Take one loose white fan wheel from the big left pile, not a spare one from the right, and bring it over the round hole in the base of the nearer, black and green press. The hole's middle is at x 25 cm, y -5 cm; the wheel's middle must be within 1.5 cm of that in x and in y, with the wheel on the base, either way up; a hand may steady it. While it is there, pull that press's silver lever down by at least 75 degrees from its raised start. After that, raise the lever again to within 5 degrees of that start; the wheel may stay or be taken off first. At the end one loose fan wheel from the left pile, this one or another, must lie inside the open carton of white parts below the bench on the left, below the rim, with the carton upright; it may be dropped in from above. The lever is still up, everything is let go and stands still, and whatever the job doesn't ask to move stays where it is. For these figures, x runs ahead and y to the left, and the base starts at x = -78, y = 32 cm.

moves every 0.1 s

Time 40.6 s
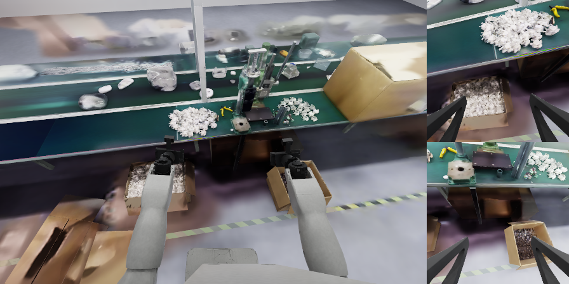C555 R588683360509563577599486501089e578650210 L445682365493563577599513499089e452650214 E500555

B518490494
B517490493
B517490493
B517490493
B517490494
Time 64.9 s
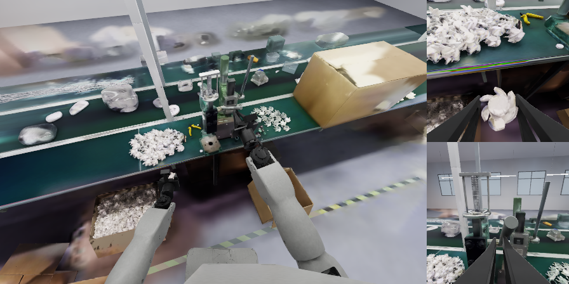C556 R521622373465484592593500536010e575652222 L437718340490550586599499512049e429647194 E500555

R500472520500502500500 L469518487498496500500
R500474521500502500500 L470518487497496499500
R500475521500502500500 L469518488497496499500
R500477521500502500500 L469517489498496500500
R500478522499502500500 L469517489498496500500e501500499
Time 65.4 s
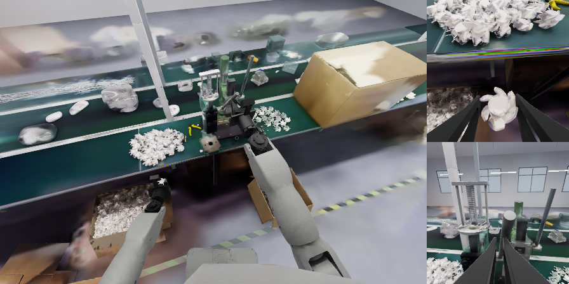C556 R518615381464489593593501536009e572650232 L422726334484553583598499519049e427646193 E500555

R500480522 L470518488497496499500e502501499
R500480523500502499500 L470518488497495499500
R500482523500502499500 L474519488497496499500
R500483522499502499500e489493523 L474518489498496499500
R500484521e490493521 L471517489498496499500
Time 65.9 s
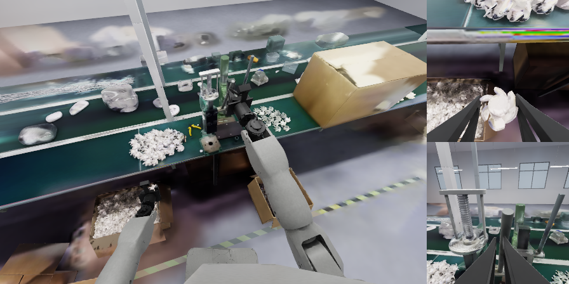C556 R515610390464493593593501536009e568648242 L407736328479557579596499527049e426646193 E500555

R500487521500502500500 L469516489498496499500
R500487518 L469516490498496499500
R501489516500502500500 L469515492498496500500
R503491510 L469515492498496500500
R505492506 L470515492498496499500
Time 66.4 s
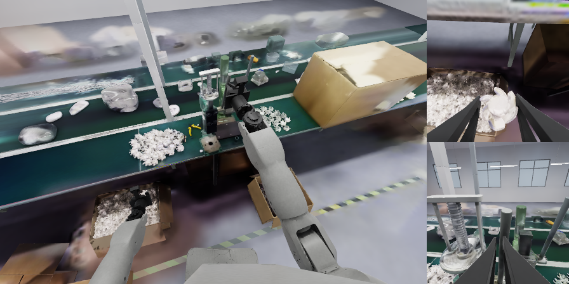C556 R513608396464495593593501536009e566645248 L393744322474561575594499534049e424646196 E500555

R506494503 L469515491498495499500
R506494503e507499504 L468515491498496499500
R506494503e508498505 L469515491498496499500
R504495502 L468515491498496500500
R503497501 L471513493498496500500
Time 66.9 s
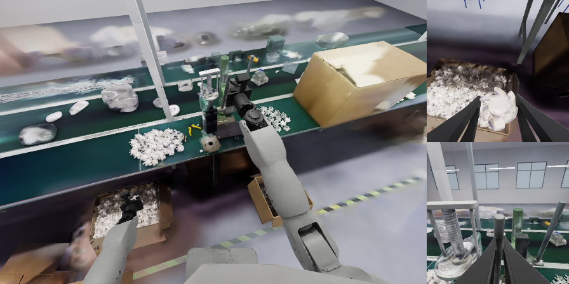C556 R515605397466493594594501534009e567645249 L377752317469565570591500541049e423646201 E500555

R498502499 L476512494498496500500
R498503499 L481509496499497499500
R499503500 L490504500
R500502500 L490503499
L490504498500499500500
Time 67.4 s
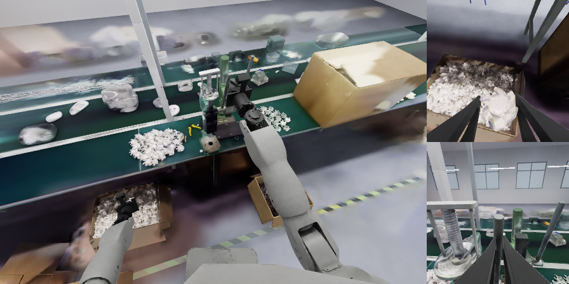C556 R515605397466493594594501534009e567645249 L370756315467566568590500544049e422646206 E500555

L489504497
L491503499499498500500
L493502500
L493502500
L492503499
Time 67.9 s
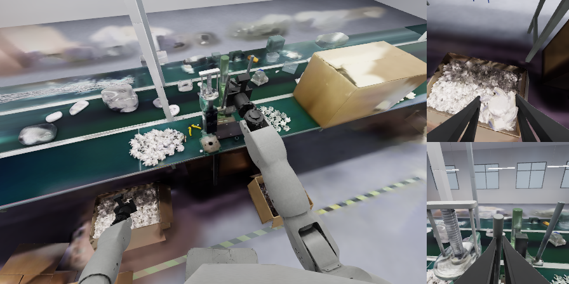C556 R515605397467493594594501534009e567645249 L367758314466567566589500546049e421646208 E500555

L492503498500499500500
L495501500
L498499502
L499499502
hold
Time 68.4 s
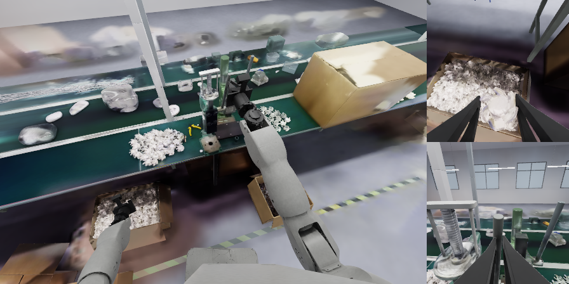C556 R515605397467493594594501534009e567645249 L365759313465567566589501546049e421646209 E500555

hold
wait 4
R500500498500500500520 L500500500500500500527
R501499497500500500520 L500500500500500500527
R503493489500500500526 L501498499500500500522
R506488481500500500516 L501495498500500500508
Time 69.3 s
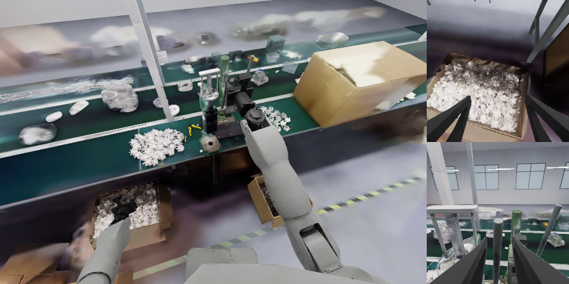C556 R516602395467492594594501533039e568645248 L365758314465566567589500546077e421645208 E500555

R504492485500499500508 L501496498
R505488484499499500511 L501486491
R503492490499500499511 L500483489
R505479485501500500506 L502472486
R503489490 L501481485
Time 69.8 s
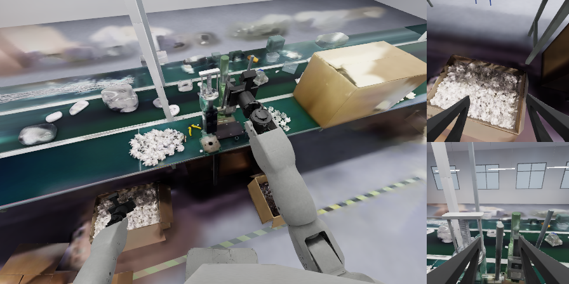C556 R518596388466493594594501534053e570646245 L366748312465566567588500547079e419644199 E500555

R501494494 L502489492
L499503493
R500503500 L500502498
R500503500
R500502500
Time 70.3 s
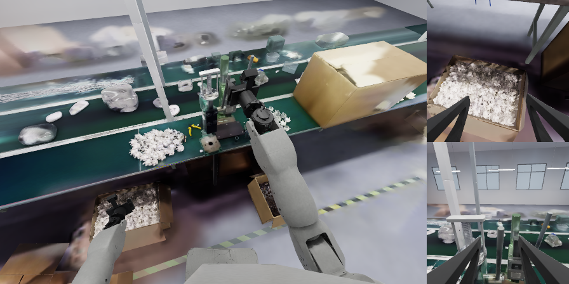C556 R518595387466493594594501534053e570647245 L366747310465566566589500546079e418643195 E500555

hold
hold
hold
hold
hold
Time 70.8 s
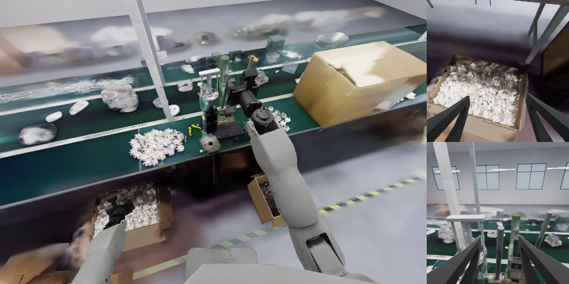C556 R518595387466493594594501534053e570647245 L366747310465566566589500546079e418643195 E500555

hold
hold
hold
hold
hold
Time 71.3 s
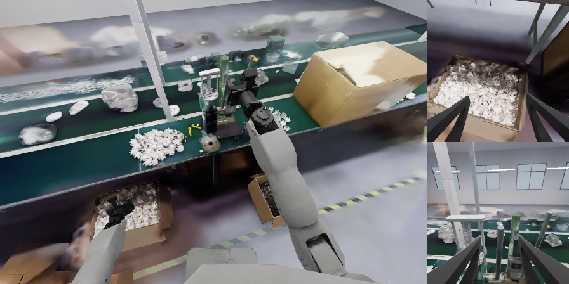C556 R518595387466493594594501534053e570647245 L366747310465566566589500546079e418643195 E500555

hold
hold
hold
hold
hold
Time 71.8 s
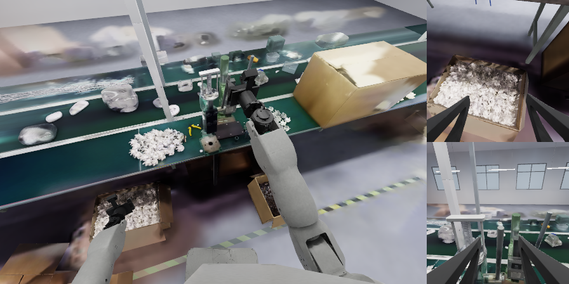C556 R518595387466493594594501534053e570647245 L366747310465566566589500546079e418643195 E500555

done
